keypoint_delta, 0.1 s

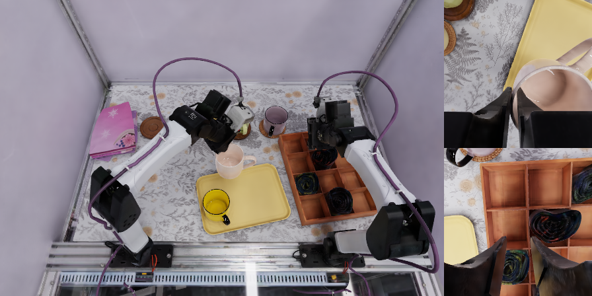R 303 810 513, -7 78 62, 99 0 11, 32. L 2 767 469, 48 83 29, 53 -1 -85, 7. Camera 976, -1 86 52, 100 1 0

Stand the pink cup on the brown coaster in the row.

R501499500494498501503498503 L473491513491501511496501498
